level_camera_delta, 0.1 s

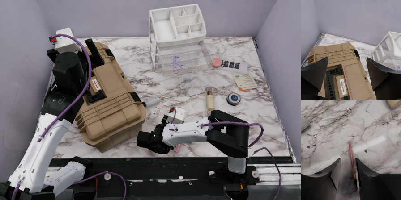R 99 914 375, 34 49 80, 93 -2 -38, 31. L -232 568 504, -17 8 98, 97 -18 19, 87. Camera 952, 0 87 49, 100 0 0

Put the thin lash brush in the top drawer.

R505504488499487500499 L500500500
